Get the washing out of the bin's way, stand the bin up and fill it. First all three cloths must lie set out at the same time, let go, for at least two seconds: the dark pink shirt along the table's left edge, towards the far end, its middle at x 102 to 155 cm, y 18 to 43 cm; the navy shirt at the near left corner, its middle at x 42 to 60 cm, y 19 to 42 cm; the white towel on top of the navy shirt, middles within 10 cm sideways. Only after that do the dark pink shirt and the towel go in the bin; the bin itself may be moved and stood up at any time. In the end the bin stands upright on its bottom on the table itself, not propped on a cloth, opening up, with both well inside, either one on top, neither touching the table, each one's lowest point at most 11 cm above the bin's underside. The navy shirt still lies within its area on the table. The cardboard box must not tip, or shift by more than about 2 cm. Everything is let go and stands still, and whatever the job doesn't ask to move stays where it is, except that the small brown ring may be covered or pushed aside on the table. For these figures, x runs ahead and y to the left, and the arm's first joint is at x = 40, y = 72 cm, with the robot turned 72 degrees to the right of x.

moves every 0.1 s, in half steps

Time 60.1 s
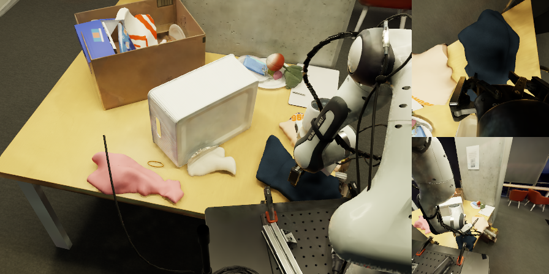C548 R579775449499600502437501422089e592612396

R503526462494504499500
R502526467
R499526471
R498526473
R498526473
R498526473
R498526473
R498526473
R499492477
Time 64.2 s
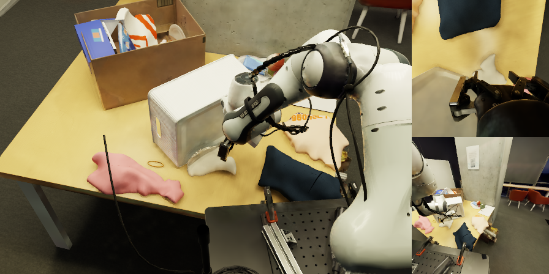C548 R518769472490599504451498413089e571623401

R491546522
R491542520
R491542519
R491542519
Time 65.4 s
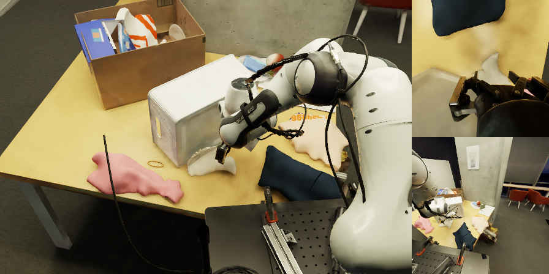C548 R516775474491599504450499413089e569629403

R498516508
R499510506
R499502504
hold
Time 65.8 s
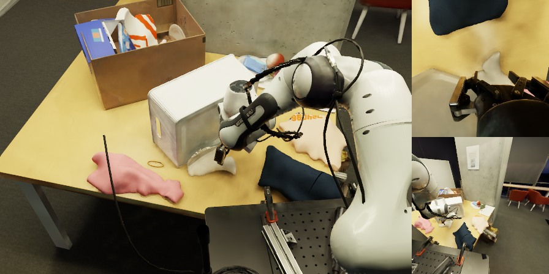C548 R516777474491600505449500414089e569632403

R502494500
R500496498
R501496496
R501496496
R501496496
R501496496
R501496496
R501496496
R501496496
R501496496
R501496496
R501496496
R501496496
R501498496
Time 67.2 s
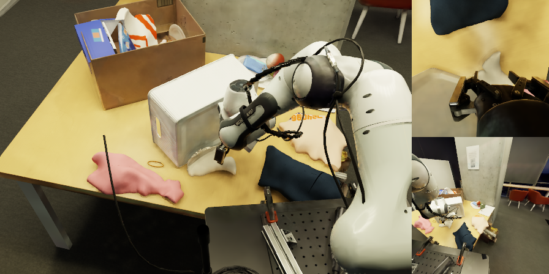C548 R516777475491599505449500414088e569631403

hold
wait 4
R502506500
R504512499500504500500
R504518499500506500500
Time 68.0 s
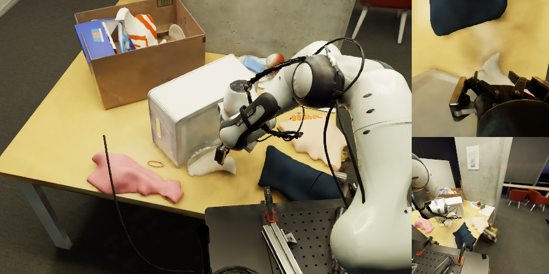C548 R516777474491600505449500414088e569631403

R504522499500508500500
R502526499500510500500
R500530500502510500500
R498532500501510502500
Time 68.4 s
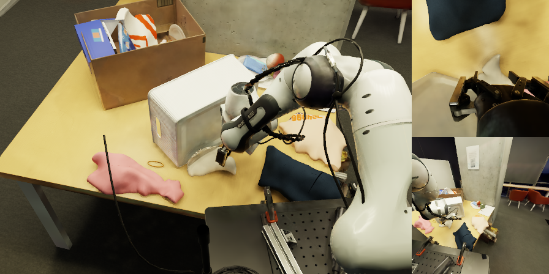C548 R518778474492600505446500416088e569631403

R496534499500510502500
R496534499500510502500
R498534501500510500500
R497534503500510500500
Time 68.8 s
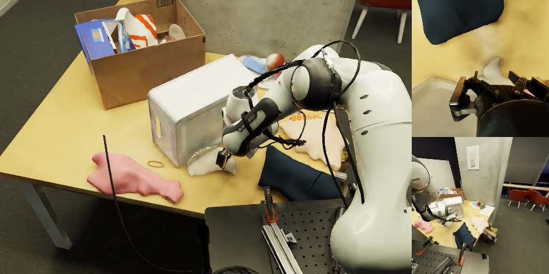C548 R519781473492600505443500418088e569633404

R495534505500510500500
R492534506502508500500
R492536508
R489536510
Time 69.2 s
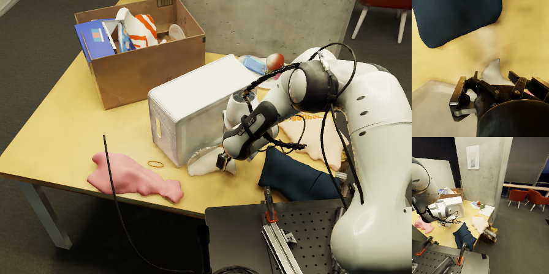C548 R519784472492600506441500419088e567634404

R489538512
R490538514
R490536516
R490536516
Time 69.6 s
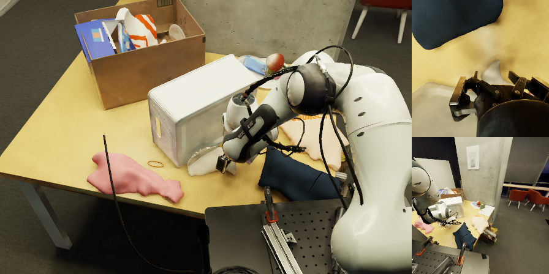C548 R519786471492600506441500419088e567636404

R490536516
R488534514
R488534514
R488536514
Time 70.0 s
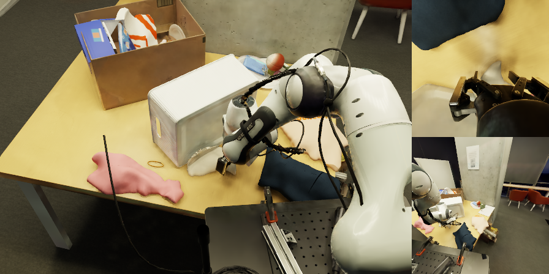C548 R519789471492600506441500419088e567638404

R490536514
R490538514
R490538514
R490538514
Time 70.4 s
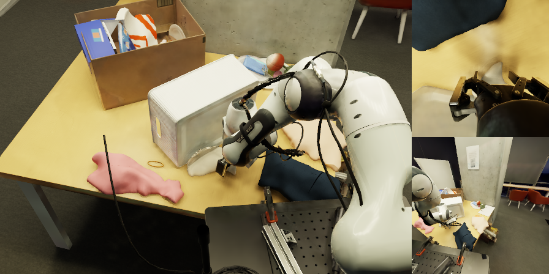C548 R519791471492600506441500420088e566640404

R490538514
R490540514
R490534514
R490534514
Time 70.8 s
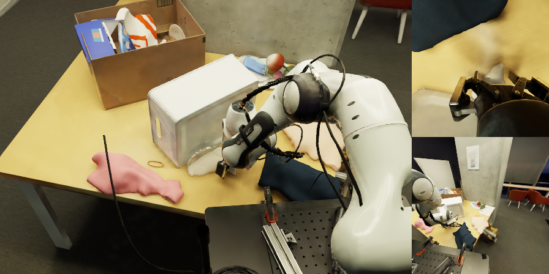C548 R519793471492600506440500420088e566643405

R490536514
R490532514
R500500500500500500500
R500500500
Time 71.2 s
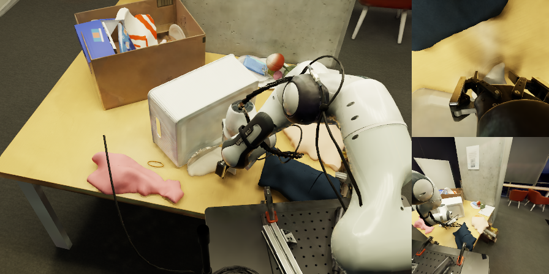C548 R519794472492599506440500420089e566643405

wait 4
R498496501
R494492507
R492492506498500501460
R493494504498500501460
R494498501498500500460
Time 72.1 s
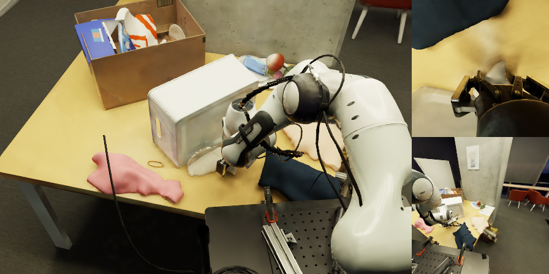C548 R518792473492599507440501420071e566643405

R494500499498500500460
R497504497496500499460
R501510496496500499460
R501510496496500499460
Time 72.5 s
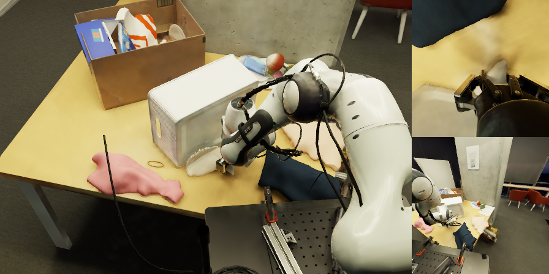C548 R518791473492599507440501420055e566642405

R501510496496500499460
R501510496496500499460
R501510496
R501510496
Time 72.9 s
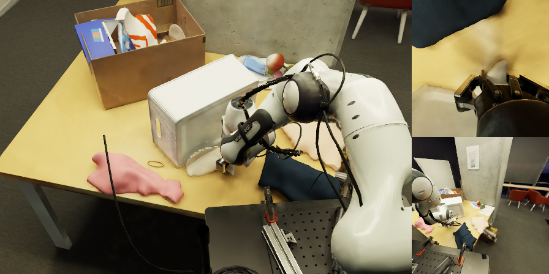C548 R518791473492599506440500420055e566642405

R501510496
R499510498
R503488497
R507466496
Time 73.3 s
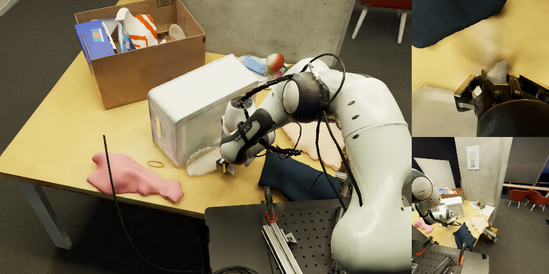C548 R518791473492600506440500420055e566641404

R518428492500498500490
R529392489500496500490
R543356486499494498490
R552336482497492497490
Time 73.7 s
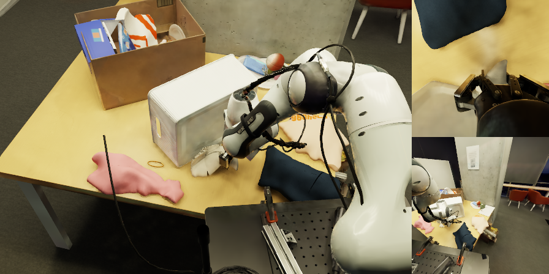C548 R521782473493600505441500419055e568633403

R542368479497494497490
R548370472497490497490
R551372467497488495490
R557366466495486495490
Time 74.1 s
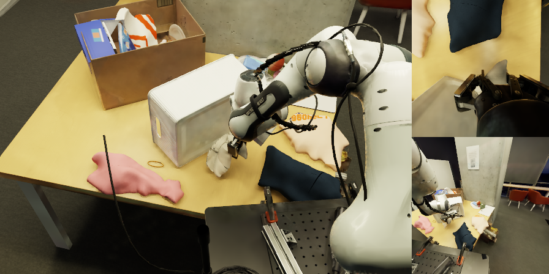C548 R528765471496600502445499417055e574618400

R563356470496484493490
R556368474498486493490
R549386477499488494490
R530422478500492498490
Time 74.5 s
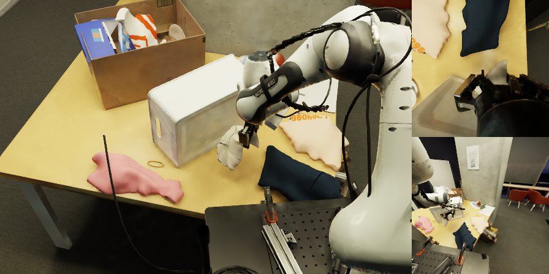C548 R536750469500600498450499413055e578607394

R516450483
R507470489
R503478495
R502480500
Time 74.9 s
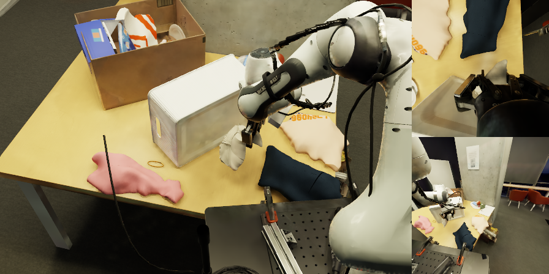C548 R537748467501600497452498412055e579604392

R501478502
R501478504
R501482504
R500490502
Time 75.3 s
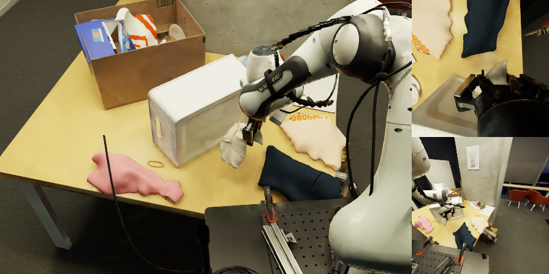C548 R538745467500600498452499412055e580602391

hold
R498504501
R498506501
R499504504
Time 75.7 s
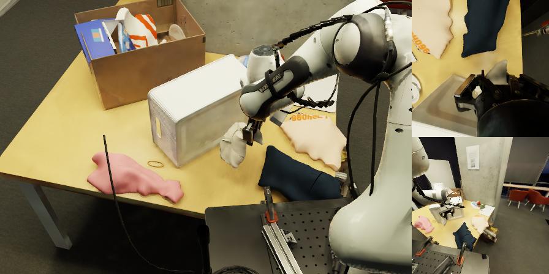C548 R537744467500600499452499412055e580601390

R499504504
R499504504
R499504504
R499504504
R499504504
R499504504
R499504504
R499504504
R499504504
R499502504
R499502504
R501500504
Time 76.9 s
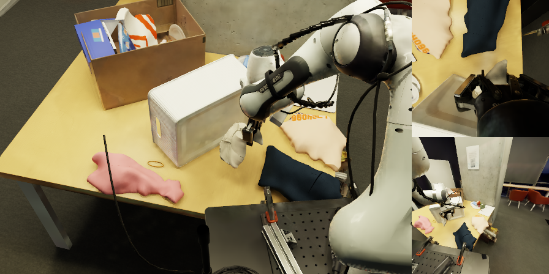C548 R537745467500600499452499412055e580601391

hold
hold
hold
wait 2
R523502483498490501490
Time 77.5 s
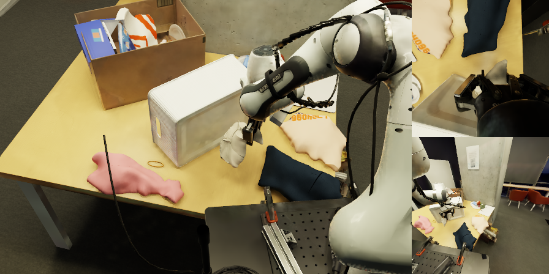C548 R537745468500600499452499412055e580602391

R544504463497480503490
R566504446494472507490
R578502430493468511490
R584494424493466511490
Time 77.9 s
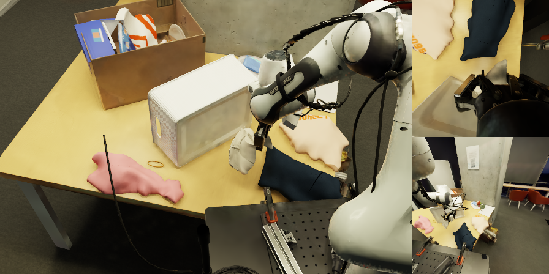C548 R546748463497600496463495407055e586601390

R561486436496476509490
R557482434496474507490
R554482431496472507490
R562482422496468509490
